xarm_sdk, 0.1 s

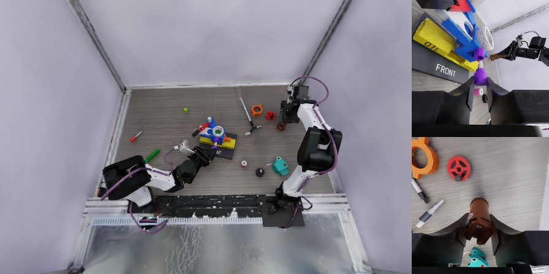R 405 -380 99, 49 -8 -87, -15 -99 1, 40. L 226 4 125, 88 -46 -13, -13 -48 87, 24. Camera -164 11 956, 49 2 -87, -1 -100 -3
right.set_servo_cartesian([404.9, -380.4, 98.9, 179.6, -29.5, -8.5])
right.set_gripper_position(381)
left.set_servo_cartesian([226.1, 3.5, 124.6, 98.3, -28.9, 58.5])
left.set_gripper_position(233)

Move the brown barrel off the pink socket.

right.set_servo_cartesian([405.6, -381.4, 93.8, 179.7, -29.6, -8.7])
right.set_gripper_position(0)
left.set_servo_cartesian([228.1, 5.2, 125.7, 98.3, -28.8, 58.5])
left.set_gripper_position(0)
